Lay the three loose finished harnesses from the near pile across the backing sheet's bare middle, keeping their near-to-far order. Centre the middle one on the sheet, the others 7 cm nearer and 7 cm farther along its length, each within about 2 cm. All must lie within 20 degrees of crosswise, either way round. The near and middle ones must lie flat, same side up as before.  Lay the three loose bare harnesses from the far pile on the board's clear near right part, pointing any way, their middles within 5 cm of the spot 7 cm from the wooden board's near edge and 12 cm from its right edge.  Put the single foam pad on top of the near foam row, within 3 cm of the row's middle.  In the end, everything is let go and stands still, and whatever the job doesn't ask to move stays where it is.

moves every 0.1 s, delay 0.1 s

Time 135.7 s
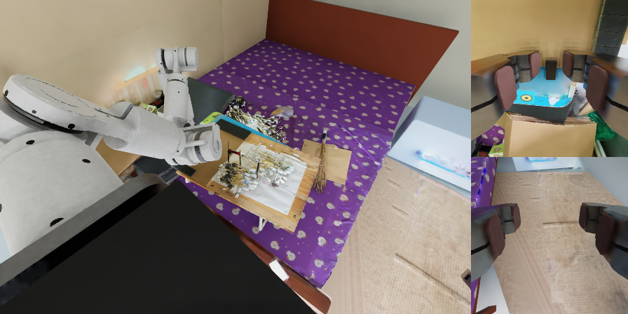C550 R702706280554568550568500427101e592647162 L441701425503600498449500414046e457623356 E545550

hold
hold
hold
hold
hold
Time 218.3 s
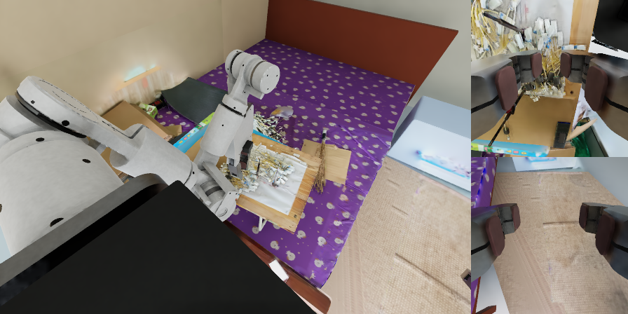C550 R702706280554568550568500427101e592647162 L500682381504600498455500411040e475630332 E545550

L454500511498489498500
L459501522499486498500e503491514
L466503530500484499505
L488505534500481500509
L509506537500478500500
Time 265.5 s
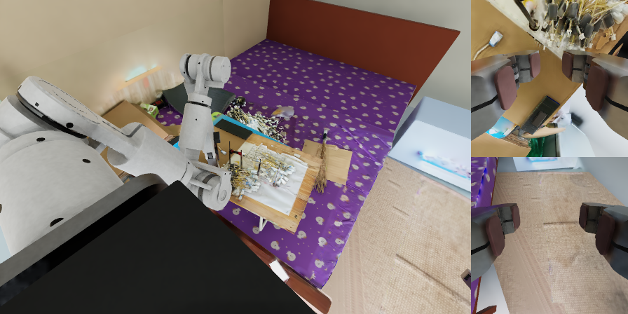C550 R702706280554568550568500427101e592647162 L477691397511599500505500400045e466633335 E545550

hold
hold
hold
hold
hold
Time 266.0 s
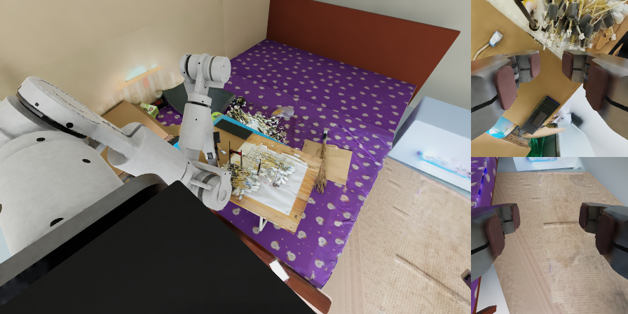C550 R702706280554568550568500427101e592647162 L477691397511599500505500400046e466633335 E545550

hold
hold
hold
hold
hold
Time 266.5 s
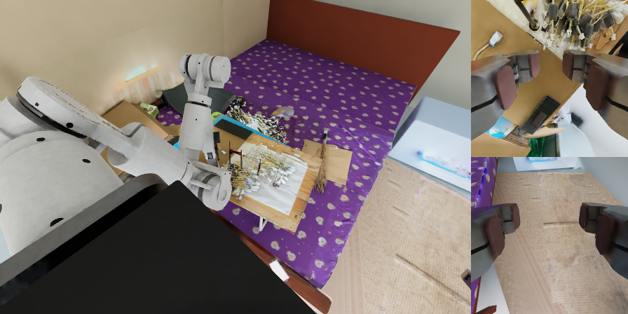C550 R702706280554568550568500427101e592647162 L477691397511599500505500400047e466633335 E545550

hold
hold
hold
hold
hold
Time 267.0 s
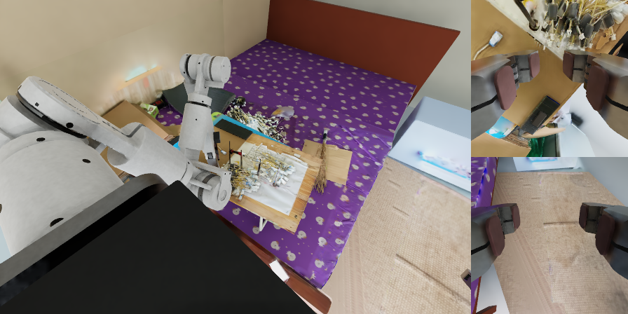C550 R702706280554568550568500427101e592647162 L477691397511599500505500400047e466633335 E545550

hold
hold
hold
hold
hold
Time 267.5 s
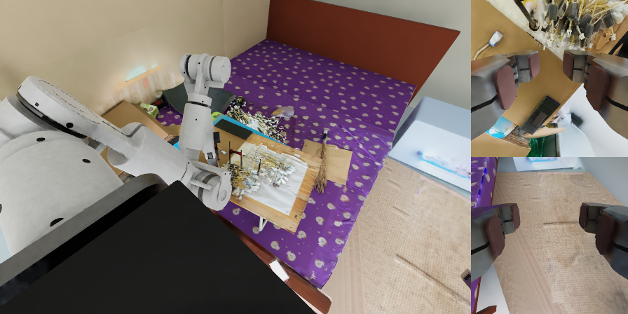C550 R702706280554568550568500427101e592647162 L477691397511599500505500400047e466633335 E545550

L509500501500501500493
L518500501499501500495
L520502500499501500496
L519504500500500500493
L512508500500500500494
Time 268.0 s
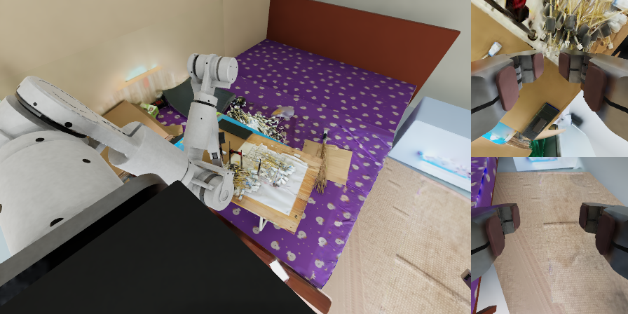C550 R702706280554568550568500427101e592647162 L483692397510599499504499400033e468632335 E545550

L504511499500500500493
L500507499
hold
hold
hold
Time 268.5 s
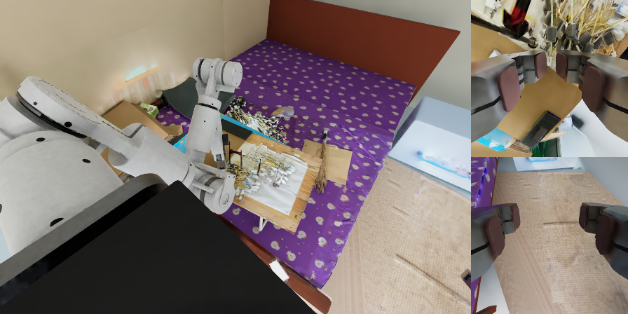C550 R702706280554568550568500427101e592647162 L485694397510599500504499400024e468633333 E545550

hold
hold
hold
hold
L500501500
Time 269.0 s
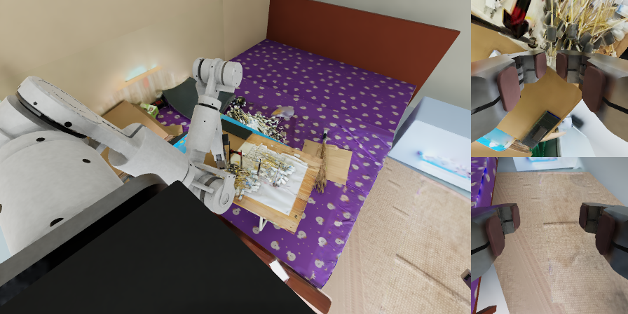C550 R702706280554568550568500427101e592647162 L485694397510599500504499400024e468633333 E545550

L500502500
hold
L500501500
L500502500
L500502500
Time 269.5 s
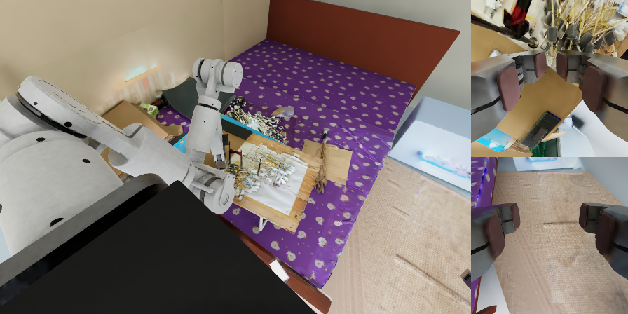C550 R702706280554568550568500427101e592647162 L486695397510599500504499400025e468633333 E545550

L500502500
L500502500500500500495
L500501499500500500495
L500500500
hold
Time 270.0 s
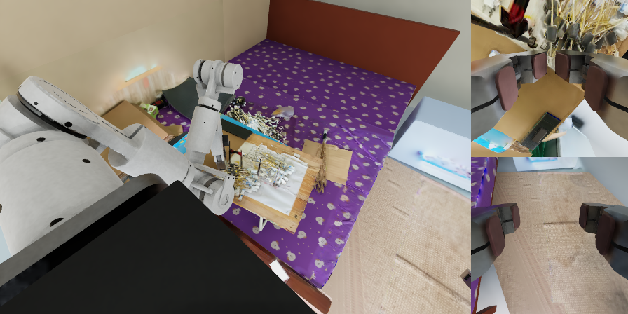C550 R702706280554568550568500427101e592647162 L485695397510599500504499400019e468633332 E545550

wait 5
L500500500
L500501500
hold
L500501499500500500494
L500501500500500500494
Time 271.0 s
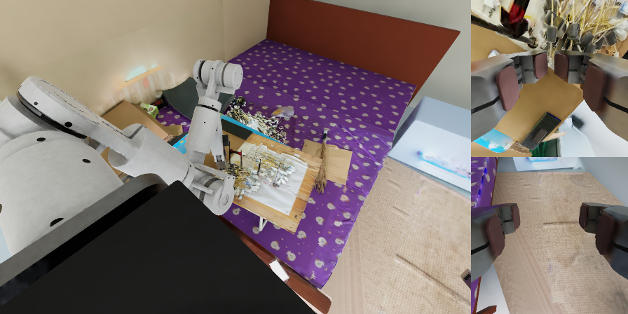C550 R702706280554568550568500427101e592647162 L485695397510600500504499400016e468633332 E545550

L500500500500500500505
hold
hold
hold
hold
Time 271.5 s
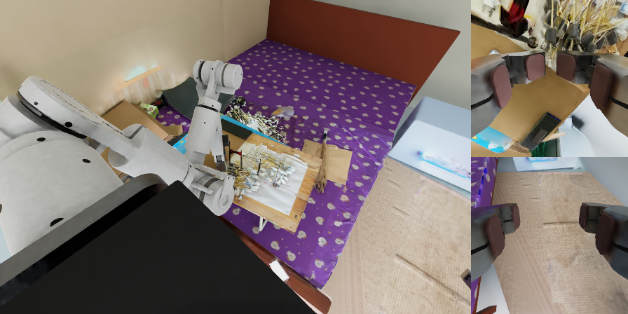C550 R702706280554568550568500427101e592647162 L485696397510599500504500400013e468633332 E545550

hold
hold
hold
L500500500500500500505
hold
hold
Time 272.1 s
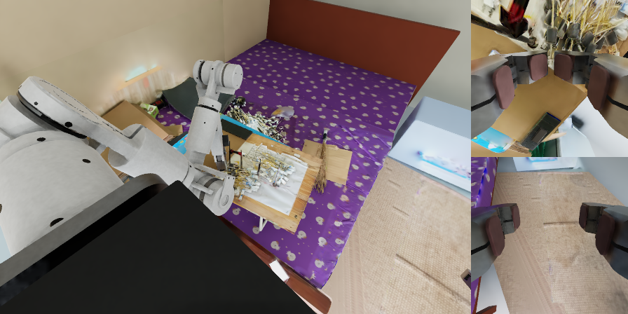C550 R702706280554568550568500427101e592647162 L485696397510599500504500400012e468633332 E545550

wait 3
L499499500
L498497500
L499495499
L499495499
L499494499
L498494499
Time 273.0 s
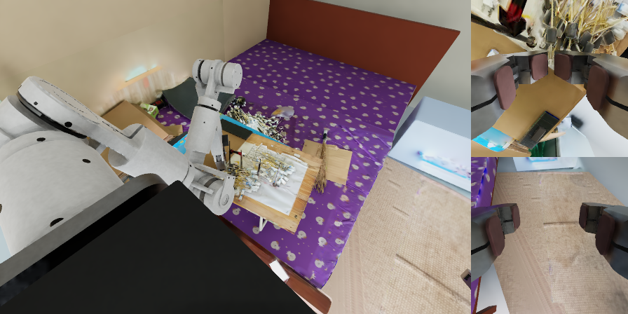C550 R702706280554568550568500427101e592647162 L485694396510599499504499400013e468633332 E545550

L499494499
L499494499
L500496500
hold
hold
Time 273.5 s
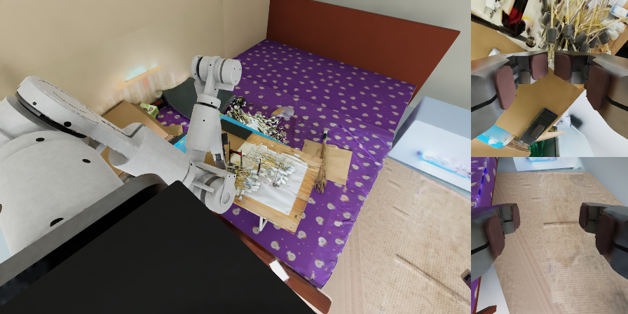C550 R702706280554568550568500427101e592647162 L485692396510599499504499400013e469632334 E545550

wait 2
L495492499500503497500
L491483499500506494500
L483485506501512496500
L477490512501518498500e486495524
L471493516500520499500e482493529
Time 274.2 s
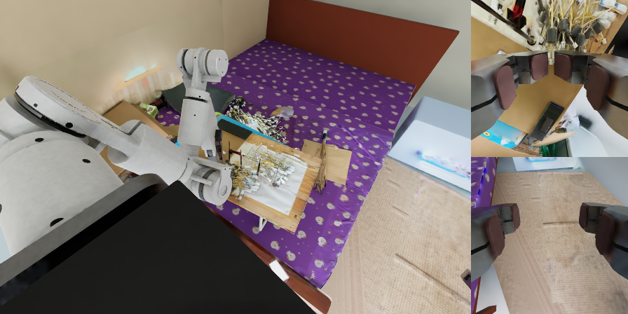C550 R702706280554568550568500427101e592647162 L480687397516599498488500401013e464632339 E545550

L470494519499520499500
L463496524499515499500
L458498528500509499500
L457499531500508499500
L459500533499509499500
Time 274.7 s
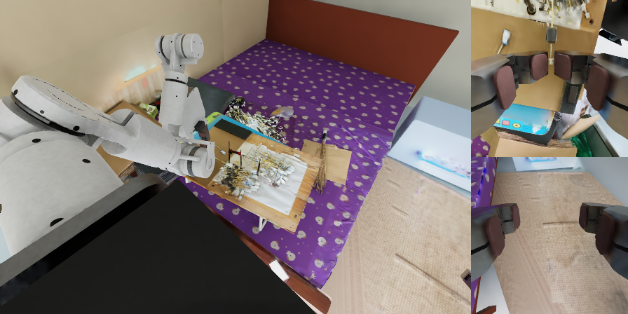C550 R702706280554568550568500427101e592647162 L462685408517598491459499409013e450627355 E545550

L473502541499508498500
L487504546499507497500
L503503546500505497500
L516503546500503498500
L521503545499503498500
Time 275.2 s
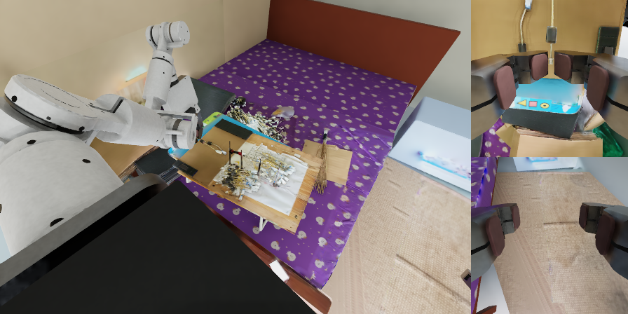C550 R702706280554568550568500427101e592647162 L455687431520597488448501415013e437614372 E545550

L523503544500503498500
L522504543500503498500
L521506541499503498500
L513509526499502498500
L505511514
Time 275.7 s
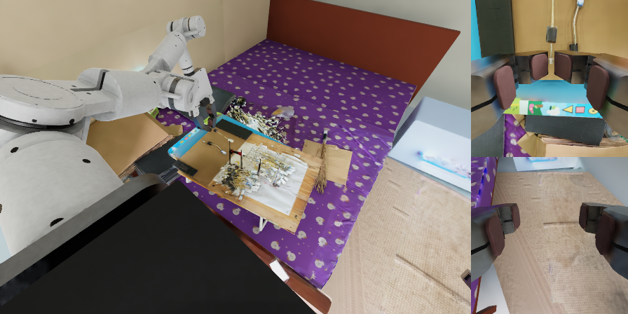C550 R702706279554568550568500427101e592647162 L469691454524596487442503418013e438589387 E545550

L503515507
L498519499
L499519501
R500503500e502514501 L499521501
Re501505501 L498513501e492511501
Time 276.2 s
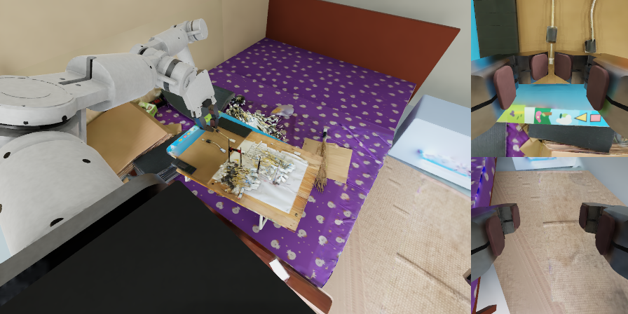C550 R705700279553568550568500427101e595644161 L473692455525596487442504418013e441572390 E545550

R499496500 L497503500e494505501
R499495500 L497501500
R500496500
R500498500
hold
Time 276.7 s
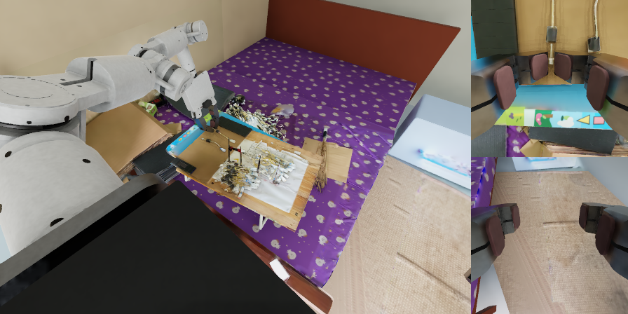C550 R705699279553568550568500427101e596644162 L472693455525596487442504419013e440572391 E545550

hold
hold
L500500500500500500512
L500500500500500500512
hold
hold
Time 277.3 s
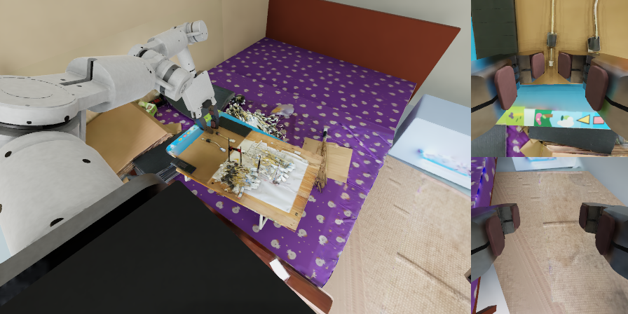C550 R705699279553568550568500427101e596644162 L472693455525596487442504419024e439572391 E545550

hold
hold
hold
hold
hold
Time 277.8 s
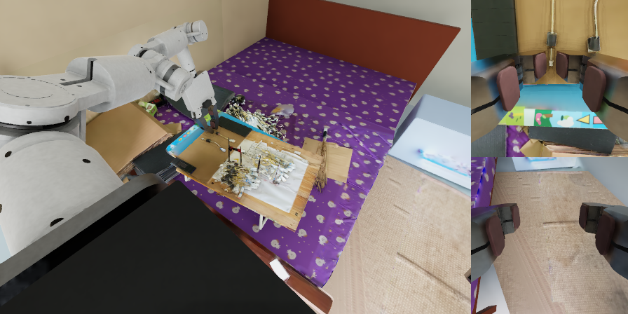C550 R705699279553568550568500427101e596644162 L472693455525596487442504419024e439572391 E545550

hold
L500498500500500500507
L500496500500500500507
L500489500500500500514
L500483500500500500517e488520497
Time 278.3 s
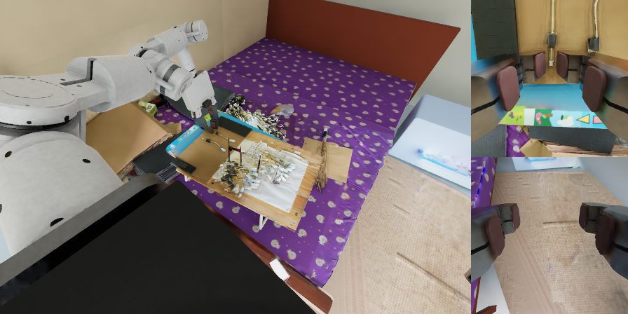C550 R705699279553568550568500427101e596644162 L472692455524596486442503419033e439575390 E545550

L503482489501500500506e476557486
L503487479
L502489462501499500506
L506486451500499501508
L507493443501494504500
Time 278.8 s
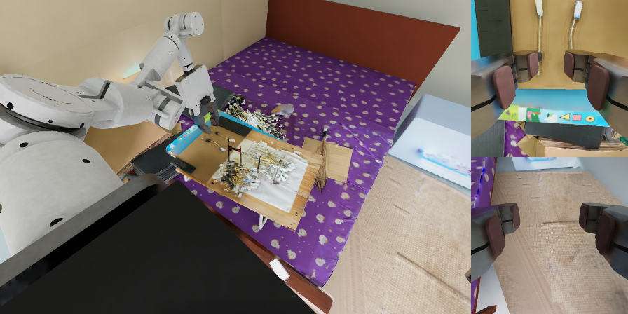C550 R705698280553568550568500427101e596644162 L473681444524596488444504417050e431598381 E545550

L510497437502490506500
L511502434502490506500
L511502434502490506500
L512502434502490506507
L513502435502489506507
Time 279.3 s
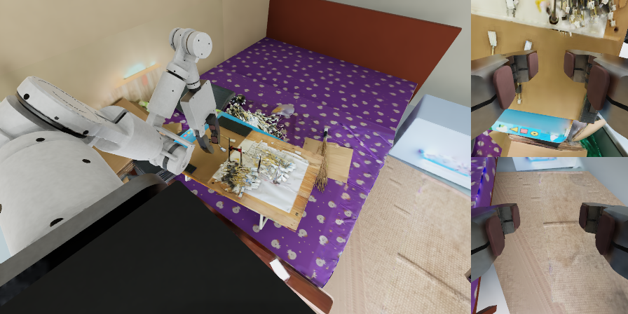C550 R705698279553568550568500427101e596644162 L477679411515599495461501408053e441622359 E545550

L512503438502490506500
L518502427500488505500e660464388
L514511433498490505500e619462403
L508521437495494505500e569475424
L506516459496499503500e525490461
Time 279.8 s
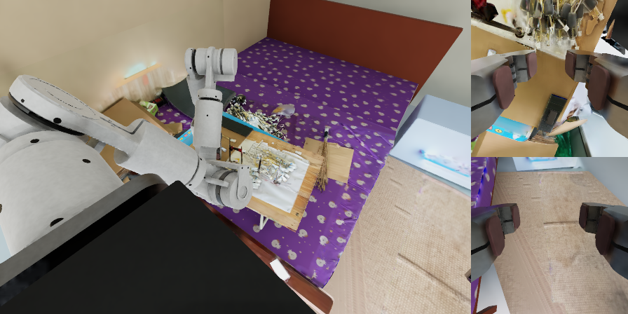C550 R705698279553568550568500427101e596644162 L480681392507600502476504403055e483623328 E545550

L504505488
hold
hold
hold
hold
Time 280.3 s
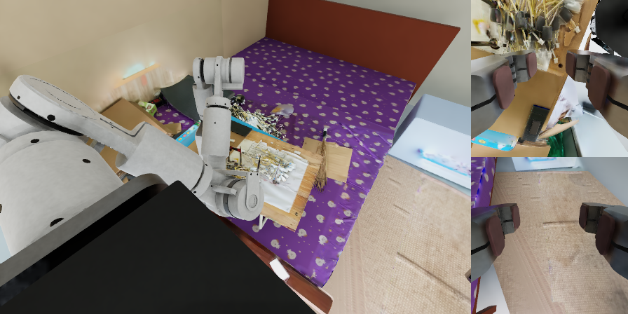C550 R705698279553568550568500427101e596644162 L482685381504600497476498403057e490620319 E545550

hold
hold
hold
hold
hold
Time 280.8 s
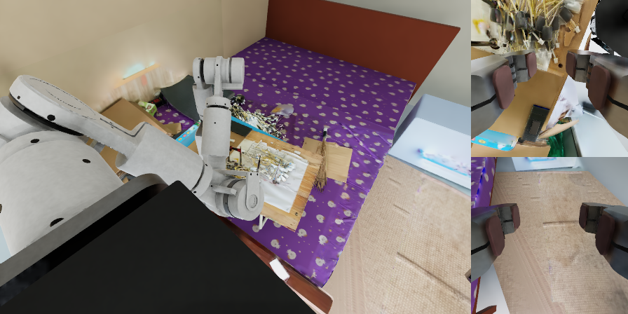C550 R705698279553568550568500427101e596644162 L482685381504600497476498403056e490620319 E545550

hold
hold
hold
hold
hold
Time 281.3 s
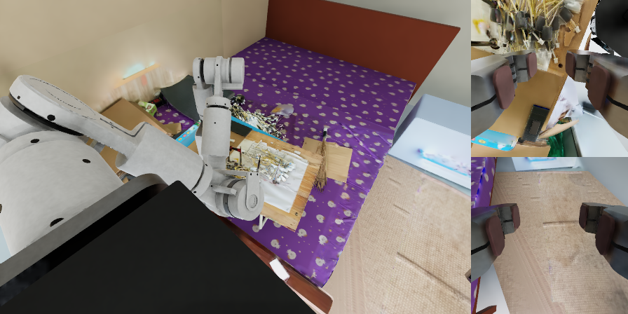C550 R705698279553568550568500427101e596644162 L482685381504600497476498403055e490620319 E545550

hold
hold
hold
hold
hold
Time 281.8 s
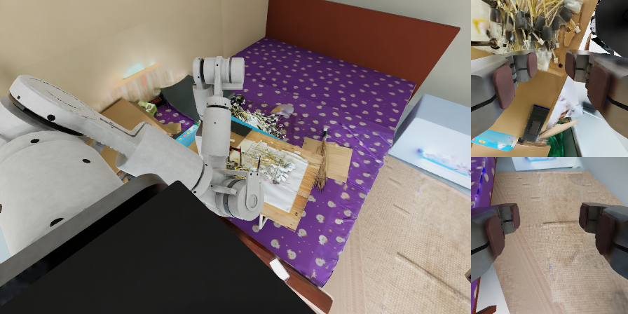C550 R705698279553568550568500427101e596644162 L482685381504600497476498403056e490620319 E545550

hold
hold
hold
hold
hold
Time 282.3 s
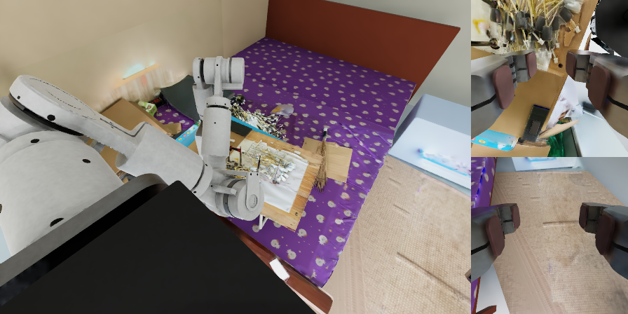C550 R705698279553568550568500427101e596644162 L482685381504600497476498403057e490620319 E545550

hold
hold
hold
hold
hold
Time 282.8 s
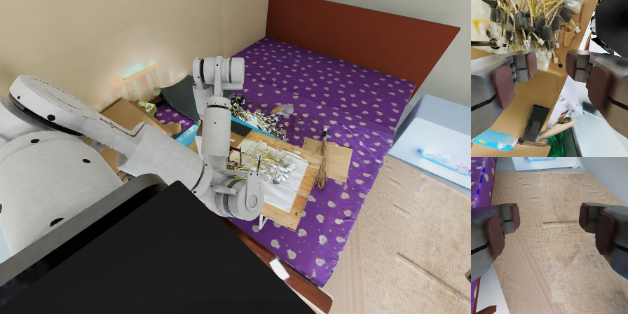C550 R705698279553568550568500427101e596644162 L482685381504600497476498403056e490620319 E545550

hold
hold
hold
hold
hold
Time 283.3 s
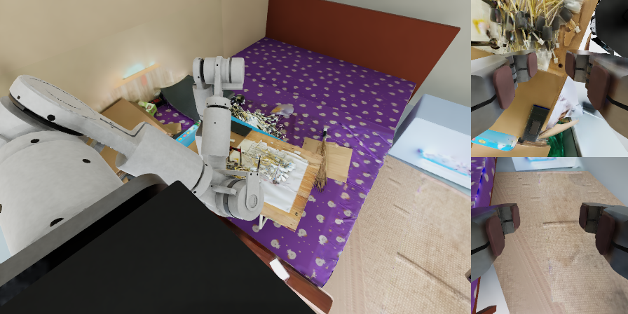C550 R705698279553568550568500427101e596644162 L482685381504600497476498403055e490620319 E545550

hold
hold
hold
hold
hold
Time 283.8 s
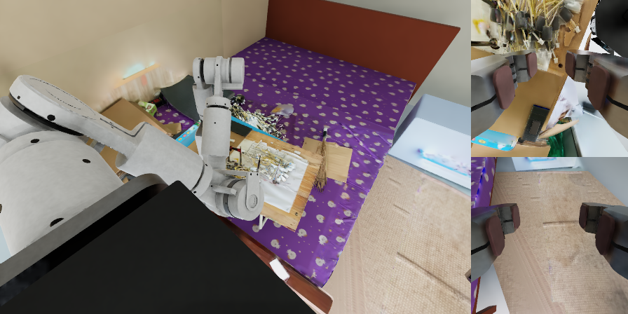C550 R705698279553568550568500427101e596644162 L482685381504600497476498403056e490620319 E545550

hold
hold
hold
hold
hold
